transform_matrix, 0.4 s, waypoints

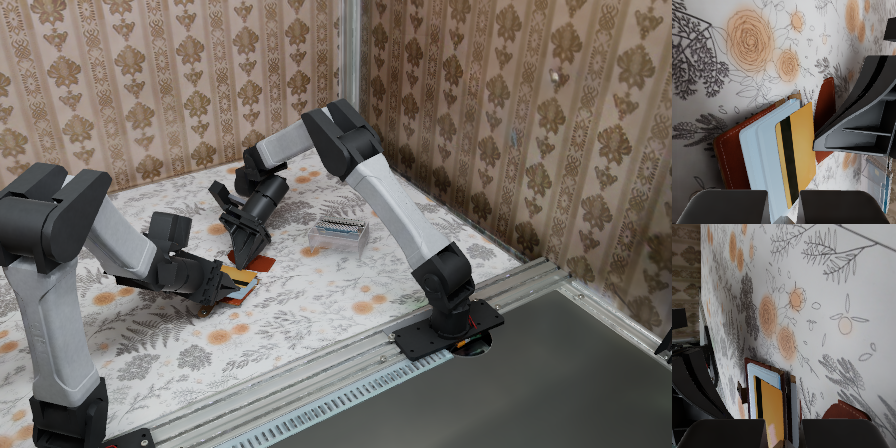R 326 -51 18, -38 79 -49, 30 -39 -87, 0. L 249 -8 31, 47 -60 -65, 34 -55 76, 0. Camera -630 252 762, 74 -39 -55, -47 -88 0
right matrix: 0.875 0.299 -0.381 0.326 0.477 -0.395 0.786 -0.051 0.084 -0.869 -0.488 0.018; gripper: 0.000
left matrix: 0.812 0.342 0.474 0.249 0.581 -0.554 -0.596 -0.008 0.059 0.759 -0.648 0.031; gripper: 0.000

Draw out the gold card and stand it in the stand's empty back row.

right matrix: 0.875 0.298 -0.381 0.326 0.476 -0.394 0.786 -0.051 0.084 -0.869 -0.487 0.018
left matrix: 0.790 0.402 0.463 0.264 0.613 -0.520 -0.596 0.016 0.001 0.754 -0.657 0.027
